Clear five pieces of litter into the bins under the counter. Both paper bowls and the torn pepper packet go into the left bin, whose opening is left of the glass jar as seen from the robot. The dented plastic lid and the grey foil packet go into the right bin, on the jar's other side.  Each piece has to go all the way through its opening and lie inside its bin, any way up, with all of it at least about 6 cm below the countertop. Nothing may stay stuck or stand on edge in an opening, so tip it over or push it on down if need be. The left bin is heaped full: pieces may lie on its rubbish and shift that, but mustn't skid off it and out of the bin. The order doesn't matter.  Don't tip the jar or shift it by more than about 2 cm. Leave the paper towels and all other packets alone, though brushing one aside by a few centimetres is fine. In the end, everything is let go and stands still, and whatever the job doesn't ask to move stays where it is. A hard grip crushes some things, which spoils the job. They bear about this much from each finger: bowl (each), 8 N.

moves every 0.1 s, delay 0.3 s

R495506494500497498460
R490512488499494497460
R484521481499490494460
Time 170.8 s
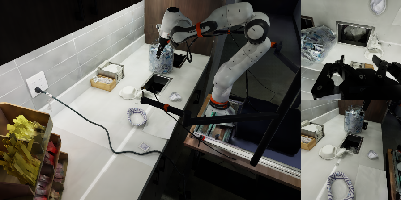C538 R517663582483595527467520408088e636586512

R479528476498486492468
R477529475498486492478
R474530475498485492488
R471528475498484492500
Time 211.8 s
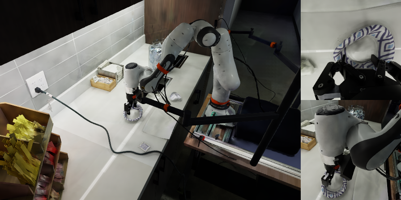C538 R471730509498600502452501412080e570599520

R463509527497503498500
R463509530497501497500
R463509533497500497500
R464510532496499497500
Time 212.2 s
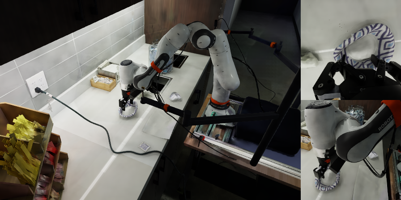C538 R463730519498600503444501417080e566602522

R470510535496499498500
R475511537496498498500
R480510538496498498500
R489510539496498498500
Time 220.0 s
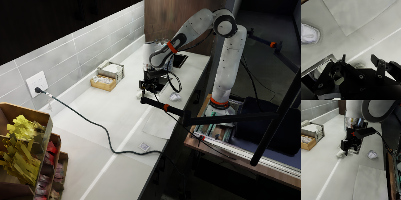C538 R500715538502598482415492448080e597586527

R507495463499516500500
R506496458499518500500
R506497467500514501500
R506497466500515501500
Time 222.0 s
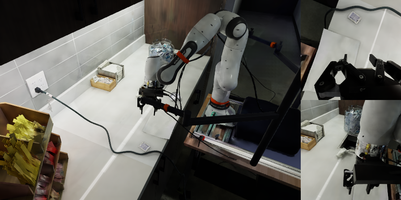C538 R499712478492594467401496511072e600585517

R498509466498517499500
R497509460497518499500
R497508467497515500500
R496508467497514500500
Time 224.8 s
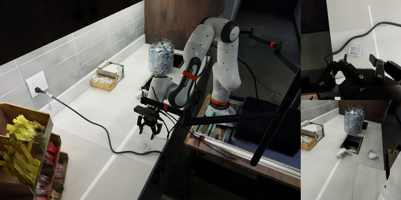C538 R497718441480591464416502554072e587591510

R502500502
hold
hold
hold
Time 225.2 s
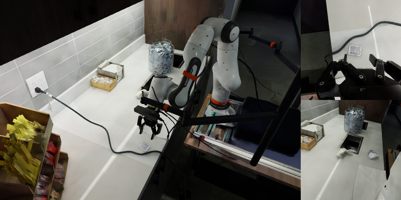C538 R497719441479591464416502554072e587591510

R500498500
R499506497
R497513495
R496521492
R495526490
R494527489
R492524489
R490519489
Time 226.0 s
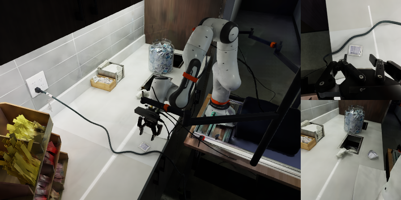C538 R497721441479591465416501554072e585591510

R489515489
R489513489
R490512490
R491512490
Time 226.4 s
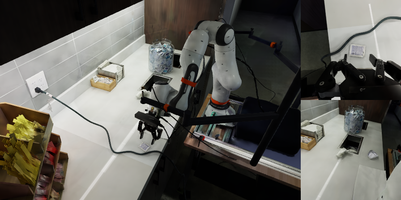C538 R497728439479591465416501554072e580594508

R491512490
R491510492
R492507493
R492505494
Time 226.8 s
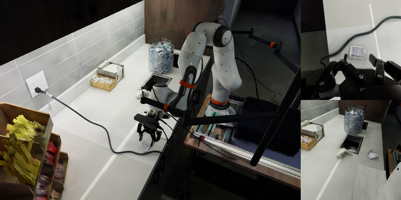C538 R496730438479591465416501554072e577596507

R493504494
R493503494
R494504494
R495504495
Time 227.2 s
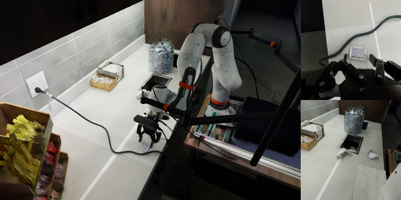C538 R496732438479591465416501554072e576597507

R496503497
R498502498
hold
hold
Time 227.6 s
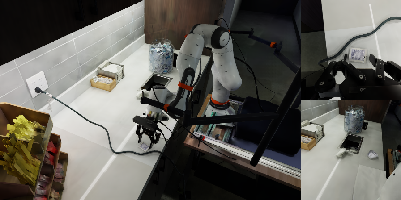C538 R495732436479591465416502554072e575598506

hold
R501499501
R501499501
R501499502
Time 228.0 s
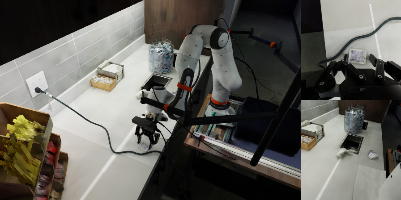C538 R494733436479591464416502554072e574598506

R501499501
R501499501
R501499501
R501499501
R501499501501500500460
R501499501501500500460
R501498501500500500460
R502499500500500499460
R503500501500500499460
R503500501500500499460
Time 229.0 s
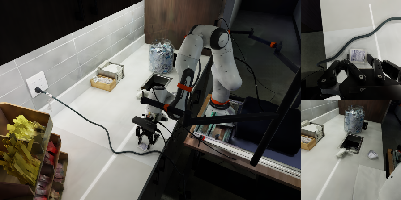C538 R494733436479591465416501554057e574598506

R502499501500500499460
R502499501
R502499501
hold
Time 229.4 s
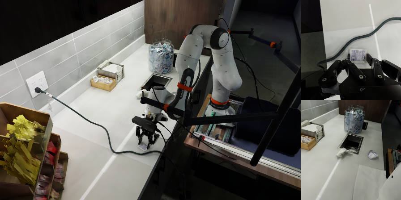C538 R494733436479591465416501554055e574598506

hold
hold
hold
hold
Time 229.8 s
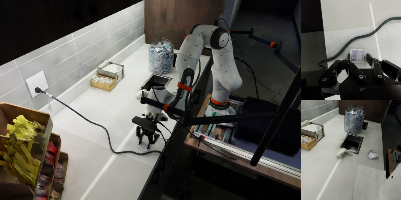C538 R494733436480591465416502554055e574598506

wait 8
R501490503
R503480506500499501490
R507461515501497501490
R511445523502496501490
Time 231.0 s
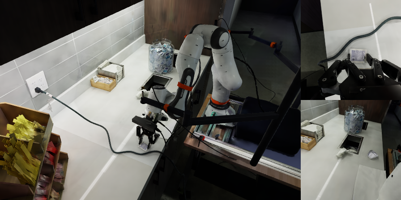C538 R494732436480591465416502554054e575597507

R515449534503494502490
R518459542504494503490
R522473546504493503490
R518486535503494502490
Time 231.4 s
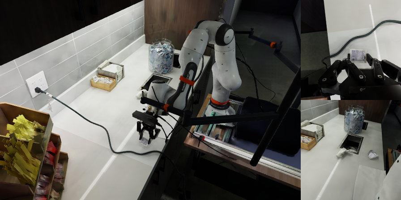C538 R495723440480591465415503553054e582593509

R517493535503494502490
R516496536503493503490
R516498541504492503490
R512497534503494502490
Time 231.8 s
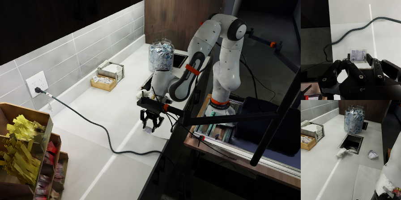C538 R500714451481592466413500550054e596587513

R512496536503494502490
R513494537503493503490
R514494542503492503490
R511494534502493503490
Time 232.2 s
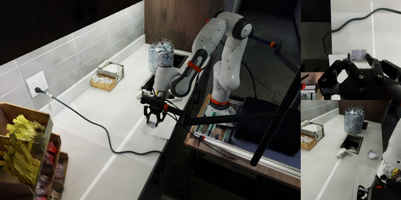C538 R505715462481593468411497545054e603585514

R512494535502493503490
R513494536502493503490
R515494541503492503490
R511494533502494503490
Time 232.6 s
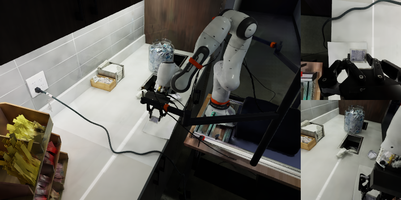C538 R510714473482594470408495540054e610584515

R511494534502494503490
R512494536502493503490
R514494541503492503490
R510494534502493503490
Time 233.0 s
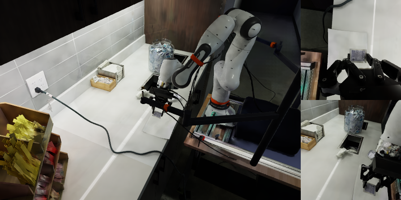C538 R514714485482594471407493535054e617583517

R511494535503493503490
R512494538503492503490
R514494543504491503490
R510494536504492503490
